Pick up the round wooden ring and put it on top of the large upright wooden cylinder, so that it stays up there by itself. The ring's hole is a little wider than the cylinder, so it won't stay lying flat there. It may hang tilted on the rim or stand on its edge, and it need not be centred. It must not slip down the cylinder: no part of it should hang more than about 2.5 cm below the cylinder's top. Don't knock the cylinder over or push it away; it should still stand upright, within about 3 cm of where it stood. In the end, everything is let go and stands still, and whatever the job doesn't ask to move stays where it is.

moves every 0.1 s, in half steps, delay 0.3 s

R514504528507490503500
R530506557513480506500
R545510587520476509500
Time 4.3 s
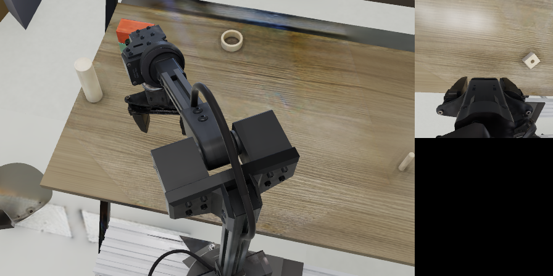C560 R484654344507599490401508510051

R556516606521474512500
R567520617521472512500
R571520625523472512500
R572526624523470512500
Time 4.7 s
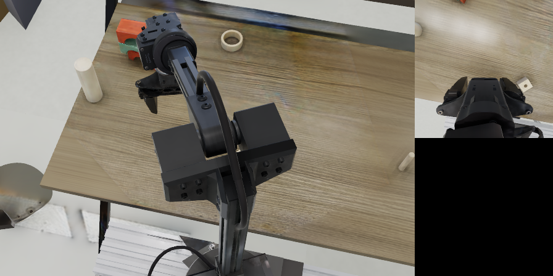C560 R488654356502600502400502491051

R572530624525468513500
R570536614525468513500
R565540605527466514500
R549546578519474511500
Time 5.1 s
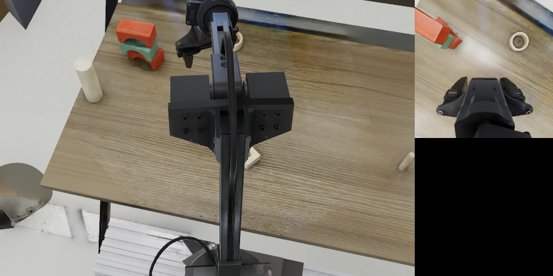C560 R497656379492598518406498467051

R538548558514482508500
R517544531507488505500
R505534513
R503520503
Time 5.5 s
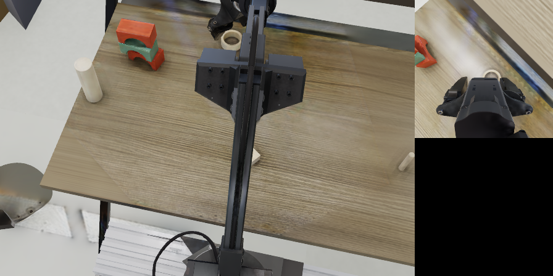C560 R507662401475591532419498441051

R504508502
R504504502
R504502502
R505504502
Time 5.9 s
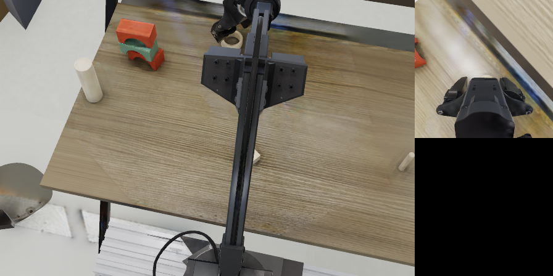C560 R508667404473591532421498438051

R505502502
R504504500
hold
hold
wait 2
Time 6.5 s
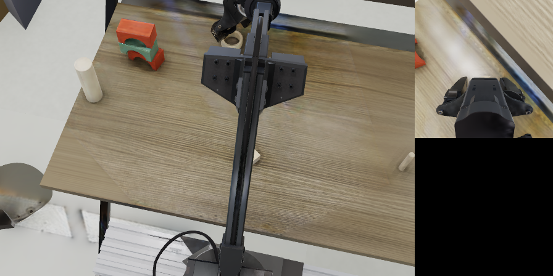C560 R508667404473590533421499438051

hold
R506512496
R512522492
R509528495
R502530496
R495524502
R491518505500498500500
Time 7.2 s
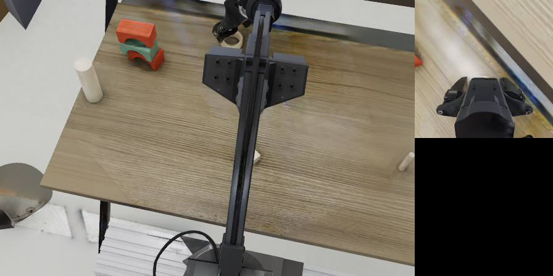C560 R509669405473590535421500438051

R493512506
R495508502
R496504500500500500479
R495502502501498498479
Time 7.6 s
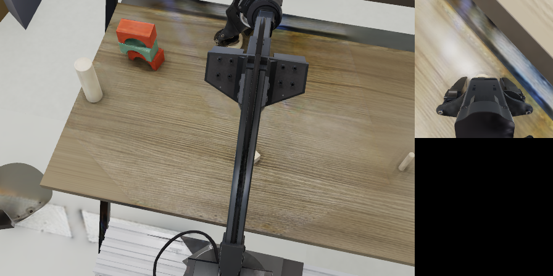C560 R510674405473590534421499439051

R497502501500498500488
R496502500498498499492
R496500500500500500492
R496502498498500499492
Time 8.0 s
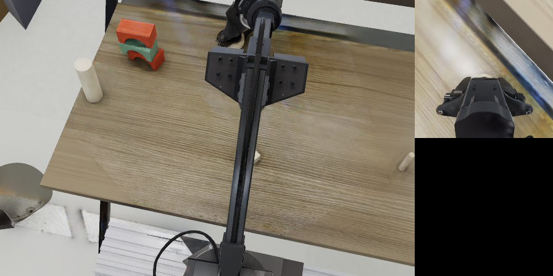C560 R510674405473590534421499439039

R496472498496494489490
R497440497495488482490
R484416493493476466490
R472400490493468451490
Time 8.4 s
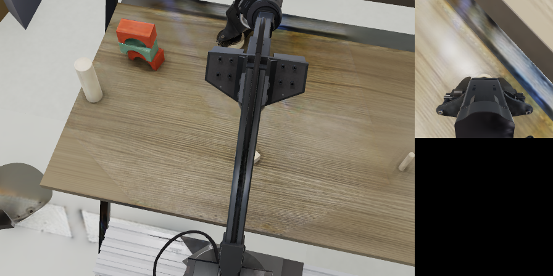C560 R510674405474590534421500439039

R445400482494462445490
R424410473493458442490
R407420463491458441490
R396428458491460441490
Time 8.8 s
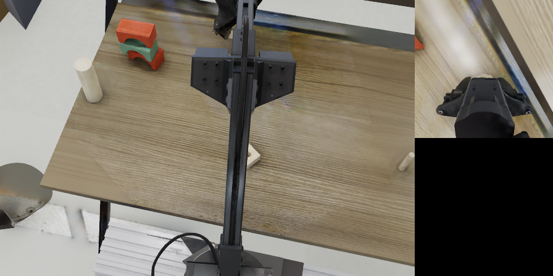C560 R508662402495597523435514426039

R386446452488458442490
R383460448488456442490
R384468447486456442490
R382474446486458442490
